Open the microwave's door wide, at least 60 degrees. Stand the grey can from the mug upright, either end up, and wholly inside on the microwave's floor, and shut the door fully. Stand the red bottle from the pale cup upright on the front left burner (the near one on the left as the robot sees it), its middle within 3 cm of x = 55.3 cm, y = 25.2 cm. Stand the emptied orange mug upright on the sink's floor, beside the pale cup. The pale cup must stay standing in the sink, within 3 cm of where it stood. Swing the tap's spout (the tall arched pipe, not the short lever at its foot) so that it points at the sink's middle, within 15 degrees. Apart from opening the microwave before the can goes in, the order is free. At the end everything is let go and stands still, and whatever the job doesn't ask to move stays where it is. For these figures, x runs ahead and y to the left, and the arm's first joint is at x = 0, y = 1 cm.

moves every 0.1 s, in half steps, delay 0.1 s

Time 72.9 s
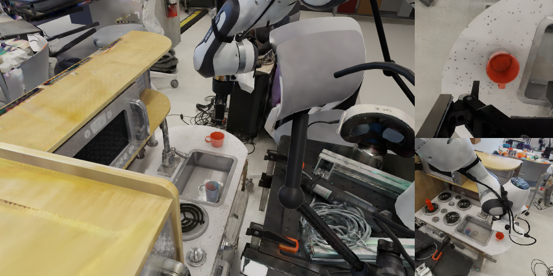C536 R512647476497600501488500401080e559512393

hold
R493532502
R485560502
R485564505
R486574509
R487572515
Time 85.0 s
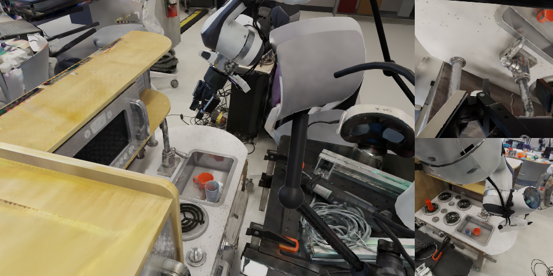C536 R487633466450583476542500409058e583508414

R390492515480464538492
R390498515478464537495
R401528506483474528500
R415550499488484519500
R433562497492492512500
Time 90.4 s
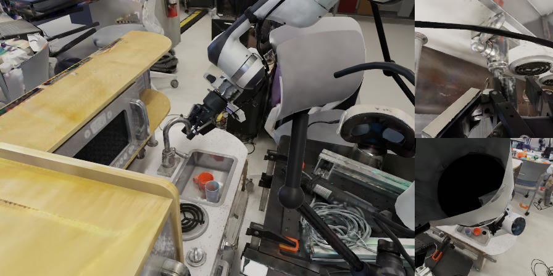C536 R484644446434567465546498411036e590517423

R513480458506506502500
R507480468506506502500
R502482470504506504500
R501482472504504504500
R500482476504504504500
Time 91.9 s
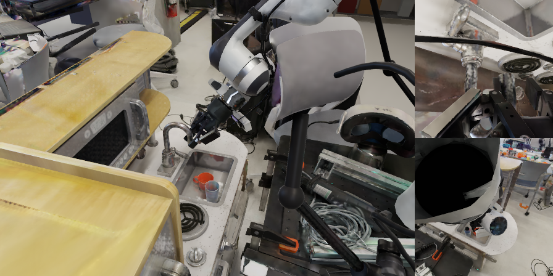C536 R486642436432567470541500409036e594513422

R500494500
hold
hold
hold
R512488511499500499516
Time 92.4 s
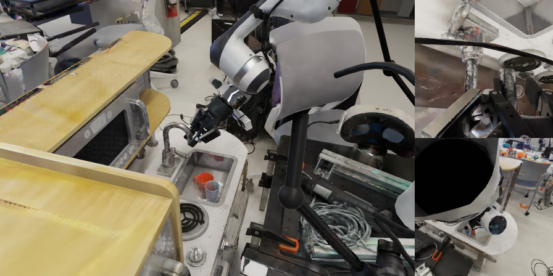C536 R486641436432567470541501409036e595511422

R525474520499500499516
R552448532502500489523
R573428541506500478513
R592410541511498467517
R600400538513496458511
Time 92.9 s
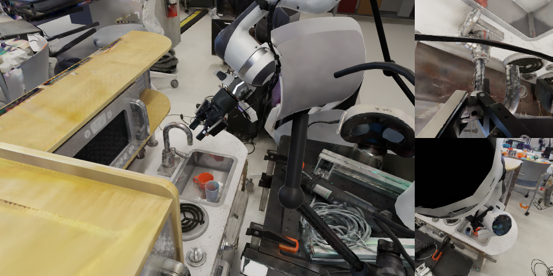C536 R493634444436572474539502408062e597503418

R575422518509496465508
R545450500503496476500
R525478487499498486500
R518502486496498489500
R514512491495498493500
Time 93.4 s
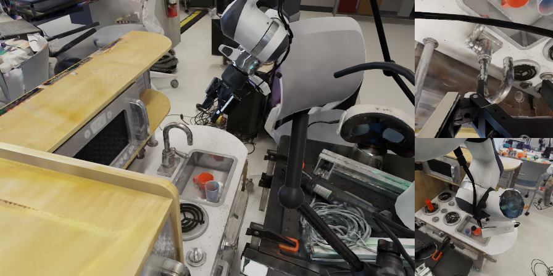C536 R501623446445581479540503408070e597489408

R510512495495498493500
R503506497496498496500
hold
R493498502
R492496503
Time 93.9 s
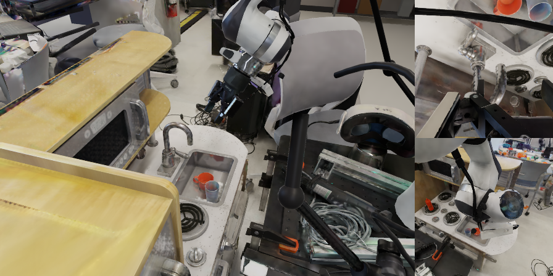C536 R503625445448582477541500409070e596489407

R492496506
R495498506
R496500504
hold
hold
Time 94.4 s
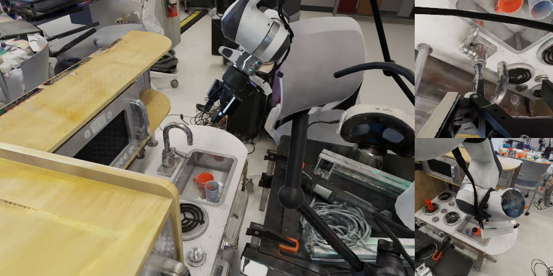C536 R503624446448582477541500409070e596489407

hold
hold
hold
hold
hold
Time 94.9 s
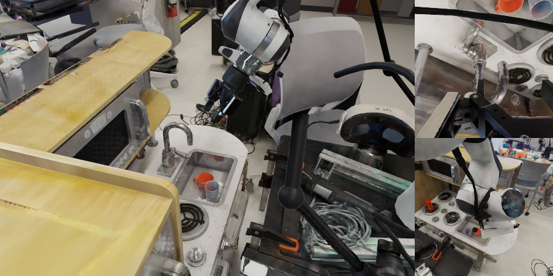C536 R503624446448582477541500409070e596489407

hold
hold
hold
hold
hold
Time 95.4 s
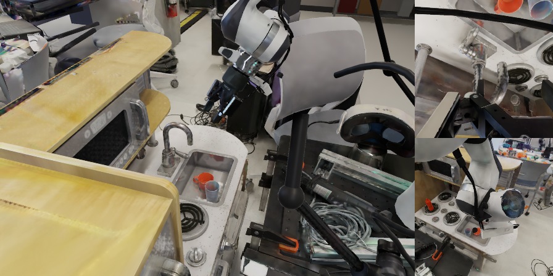C536 R503625446448582476541500409070e596489407

hold
hold
hold
hold
hold
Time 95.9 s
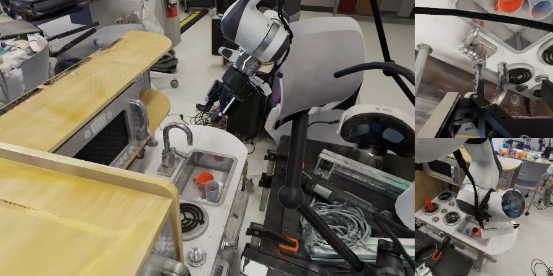C536 R502625446448582476541500409070e596489407

done
